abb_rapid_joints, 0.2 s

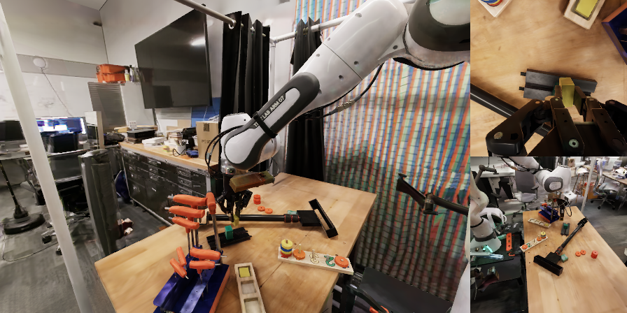R joints -18 9 23 -126 -6 137 23, 553 50 117, 2 0 -100, 24 97 0, 15. Camera 140 457 474, 68 -69 -24, -71 -70 -2
MoveAbsJ [-18.1,9.3,23.5,-126.4,-5.5,137.4,22.6], vmax, fine, tool0;
g_MoveTo 15.5;

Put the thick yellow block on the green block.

MoveAbsJ [-16.8,16.4,21.9,-119.0,-8.4,135.1,29.6], vmax, fine, tool0;
g_MoveTo 0.0;
